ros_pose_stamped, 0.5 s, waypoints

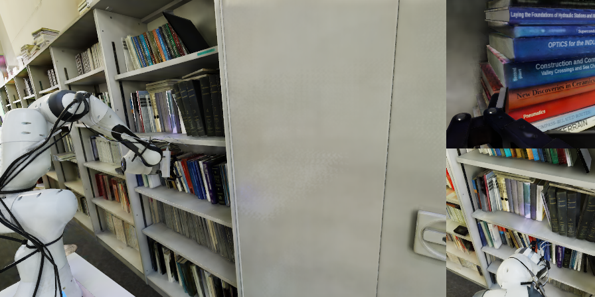R 707 118 243, 94 -11 -34, -35 -18 -92, 87. Camera -131 -813 611, 79 58 -21, 58 -81 -8
pose: {position: {x: 0.7070, y: 0.1181, z: 0.2429}, orientation: {x: -0.608, y: 0.546, z: -0.471, w: 0.332}}
gripper: {position: 0.0874}

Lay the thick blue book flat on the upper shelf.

pose: {position: {x: 0.7565, y: 0.1137, z: 0.2405}, orientation: {x: -0.610, y: 0.547, z: -0.470, w: 0.328}}
gripper: {position: 0.0880}
